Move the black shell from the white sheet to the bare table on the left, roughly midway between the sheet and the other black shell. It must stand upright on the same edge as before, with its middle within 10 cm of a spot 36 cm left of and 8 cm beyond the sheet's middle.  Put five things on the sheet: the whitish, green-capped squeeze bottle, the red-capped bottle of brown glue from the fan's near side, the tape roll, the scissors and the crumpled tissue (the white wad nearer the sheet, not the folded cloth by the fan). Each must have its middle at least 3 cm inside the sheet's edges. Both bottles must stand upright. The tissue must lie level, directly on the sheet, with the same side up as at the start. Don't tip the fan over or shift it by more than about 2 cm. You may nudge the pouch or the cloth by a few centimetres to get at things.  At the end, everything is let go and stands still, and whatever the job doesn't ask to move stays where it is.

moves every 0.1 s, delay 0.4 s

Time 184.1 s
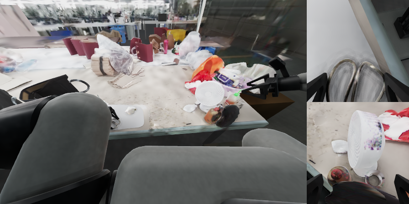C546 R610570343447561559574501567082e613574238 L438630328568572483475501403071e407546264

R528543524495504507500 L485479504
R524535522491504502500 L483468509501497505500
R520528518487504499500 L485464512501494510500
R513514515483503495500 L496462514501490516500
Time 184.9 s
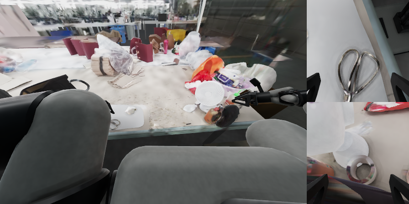C546 R625605356441567546578530556076e617564253 L432617332559580488484497401088e407533261

R497487509486500496500 L482455514499481517500
R494491508489499498500 L469454512498477513500
R495494506492499499500 L461453511499475510500
R496496504495500500500 L456455509501475505500
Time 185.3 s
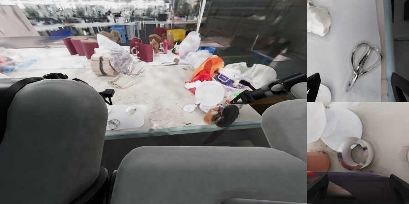C546 R627609355451585522582536544076e617550266 L432602338533594496506494400088e408518257

R497498502496500500500e493486512 L450458507502474503500
R498498501e495485508 L447460506502473502500
R499494505 L450461506502474501500
R499493505 L456467505502478500500
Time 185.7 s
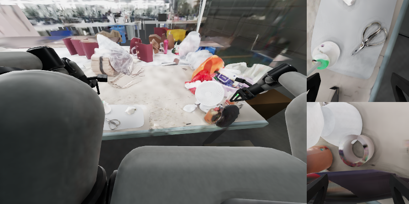C546 R626607357454588510583539539076e613545275 L417584343519598504539496408088e409512254

R500498502 L463472505502482500500
L474481504501486500500
Re498491502 L482486503501490500500
Re498490503 L490491502501494500500
